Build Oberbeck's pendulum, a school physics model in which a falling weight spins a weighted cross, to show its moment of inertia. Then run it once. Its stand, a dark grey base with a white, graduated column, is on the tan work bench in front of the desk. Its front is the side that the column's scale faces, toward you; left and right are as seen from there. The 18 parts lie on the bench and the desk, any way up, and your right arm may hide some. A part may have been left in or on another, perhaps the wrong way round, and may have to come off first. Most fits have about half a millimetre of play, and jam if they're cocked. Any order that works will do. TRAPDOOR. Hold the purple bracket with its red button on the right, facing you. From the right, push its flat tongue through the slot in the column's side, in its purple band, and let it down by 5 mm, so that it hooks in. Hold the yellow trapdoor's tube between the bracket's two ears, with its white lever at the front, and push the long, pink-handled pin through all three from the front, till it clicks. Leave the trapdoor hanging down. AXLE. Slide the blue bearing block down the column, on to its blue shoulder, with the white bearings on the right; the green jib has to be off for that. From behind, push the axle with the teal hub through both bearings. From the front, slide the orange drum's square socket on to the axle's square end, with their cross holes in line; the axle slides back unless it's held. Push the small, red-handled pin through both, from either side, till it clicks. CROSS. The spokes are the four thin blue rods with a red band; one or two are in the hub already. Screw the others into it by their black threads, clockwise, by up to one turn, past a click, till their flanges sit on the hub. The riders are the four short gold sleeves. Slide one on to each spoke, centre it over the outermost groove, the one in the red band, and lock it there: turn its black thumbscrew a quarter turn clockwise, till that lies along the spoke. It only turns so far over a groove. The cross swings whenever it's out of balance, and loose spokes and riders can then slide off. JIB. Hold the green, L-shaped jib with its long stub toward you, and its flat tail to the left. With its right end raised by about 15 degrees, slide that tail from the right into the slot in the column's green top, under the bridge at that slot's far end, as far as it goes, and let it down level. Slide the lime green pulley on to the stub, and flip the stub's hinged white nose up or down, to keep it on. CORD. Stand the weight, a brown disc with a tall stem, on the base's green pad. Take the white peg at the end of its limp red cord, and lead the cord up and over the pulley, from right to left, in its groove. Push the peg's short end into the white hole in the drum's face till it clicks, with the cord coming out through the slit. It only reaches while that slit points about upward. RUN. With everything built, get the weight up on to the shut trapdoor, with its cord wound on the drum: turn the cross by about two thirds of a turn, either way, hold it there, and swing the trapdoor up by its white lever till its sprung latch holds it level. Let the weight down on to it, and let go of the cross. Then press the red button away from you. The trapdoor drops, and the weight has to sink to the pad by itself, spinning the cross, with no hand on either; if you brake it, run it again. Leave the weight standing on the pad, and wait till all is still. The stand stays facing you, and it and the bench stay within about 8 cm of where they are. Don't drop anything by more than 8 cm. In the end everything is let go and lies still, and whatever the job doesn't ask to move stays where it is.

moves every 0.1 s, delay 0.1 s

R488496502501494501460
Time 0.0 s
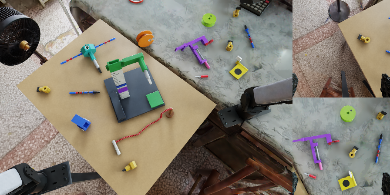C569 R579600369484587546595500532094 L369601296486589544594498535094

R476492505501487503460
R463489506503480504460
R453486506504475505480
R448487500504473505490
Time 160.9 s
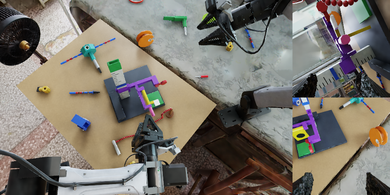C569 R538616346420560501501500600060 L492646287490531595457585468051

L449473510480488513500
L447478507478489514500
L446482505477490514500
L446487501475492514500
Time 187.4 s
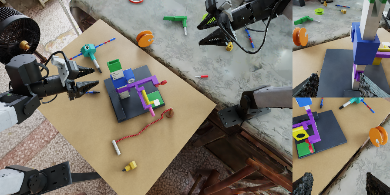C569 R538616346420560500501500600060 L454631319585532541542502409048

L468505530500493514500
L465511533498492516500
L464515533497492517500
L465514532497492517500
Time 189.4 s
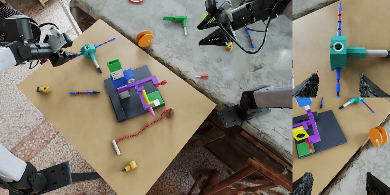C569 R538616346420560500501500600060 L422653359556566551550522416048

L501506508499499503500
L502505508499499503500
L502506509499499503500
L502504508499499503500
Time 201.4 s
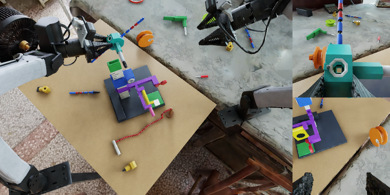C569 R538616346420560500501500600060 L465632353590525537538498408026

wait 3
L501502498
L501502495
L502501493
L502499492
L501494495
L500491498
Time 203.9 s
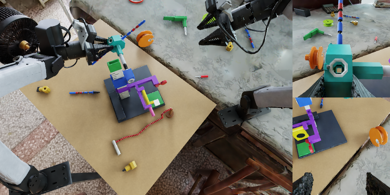C569 R538616346420560500501500600060 L466631350590525536538498407026

L500502500
L500502500
L500502500
L500502500
L500502500
L500502500
L500502500
L500502500
L500502500
L501502498
L501502496
L501502496
L501502496
L502500497
L502499497
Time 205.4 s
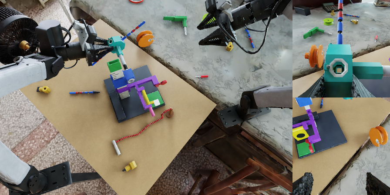C569 R538616346420560500501500600060 L466633350590525536538498408026

L502498497
L502497498
L502495499
L501495499
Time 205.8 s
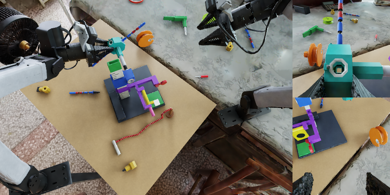C569 R538616346420560500501500600060 L467633349590526536538497408026

L501496499
L501496499
L500497500
L499498500
hold
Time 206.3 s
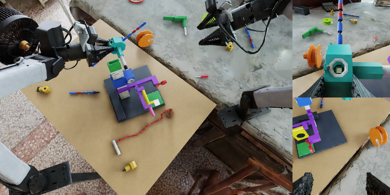C569 R538616346420560500501500600060 L467632349590526536538498407026

hold
L500499498
L502499496
L503499494
L504498493
L505498493
L504498493
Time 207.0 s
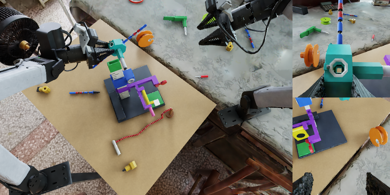C569 R538616346420560500501500600060 L468633346590526535537497407026

L504498494501500500500
L504498494
L503498497
L503499496500501500500
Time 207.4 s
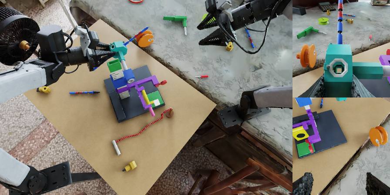C569 R538616346420560500501500600060 L469632344590526535537498407026

L503499495499502499500
L504499494499503499500
L505500491498503499500
L506501489498504499500
L506501489497504499500
L506500489498505498500
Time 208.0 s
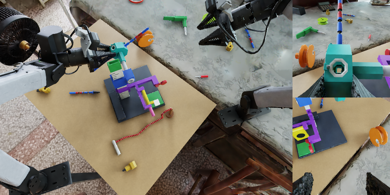C569 R538616346420560500501500600060 L470632342590526534536498407026

L506499490498505498500
L506499488498506498500
L508499486498506497500
L507499486498506498500
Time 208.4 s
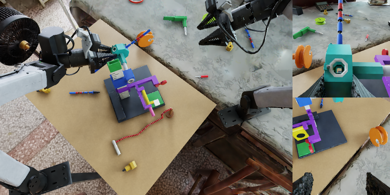C569 R538616346420560500501500600060 L470632341591526533535497406026

L506500488498504498500
L505500490499503499500
L505500489
L506500488
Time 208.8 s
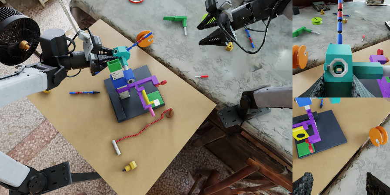C569 R538616346420560500501500600060 L472632338591526531533497406026

L505500490
L504500491
L504500492
L503500492
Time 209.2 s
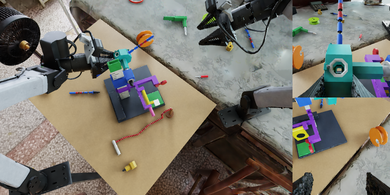C569 R538616346420560500501500600060 L473632336591526531533497406026

L504500491
L505500488
L506501488498503499500
L506502487497503499500
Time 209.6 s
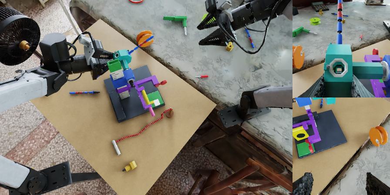C569 R538616346420560500501500600060 L473632334591526532534498406026

L505503487497504498500
L506504485496505498500
L507504483495506499500
L508505481494507499500
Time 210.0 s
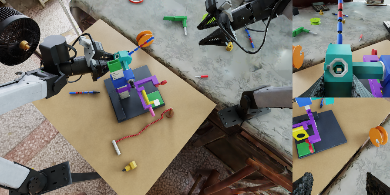C569 R538616346420560500501500600060 L473632334591526534535498406026

L509505478494509499500
L510506475493510498500
L511506474493511498500
L500500500500500500500
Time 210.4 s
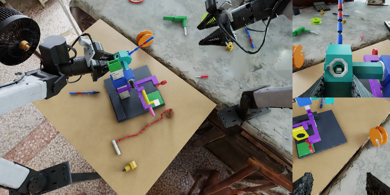C569 R538616346420560500501500600060 L473632334590526535536498407026

hold
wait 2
L501500499500501500507
hold
hold
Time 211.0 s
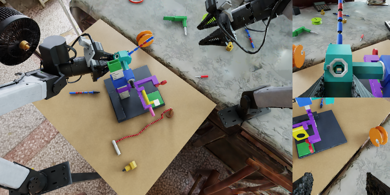C569 R538616346420560500501500600060 L473632334590526535536498407026

hold
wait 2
R499489506498504498534
R497479512496508495534
R492480523493514494518
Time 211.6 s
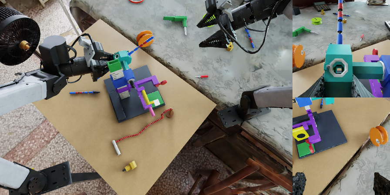C569 R538614347420561501503502600093 L473632334590526535536498407026

R488490530490518493500
R486512529485521492500
R485523532484524492500
R483523535487525493500
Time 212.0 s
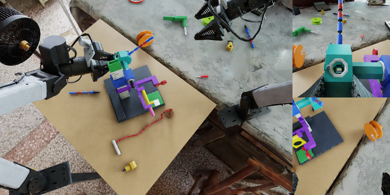C569 R535613352425566503516514598093 L473632334590526535536498407026

R481522537489526495500
R480523537491526496500
R479524536491527497500
R478526534492527499500
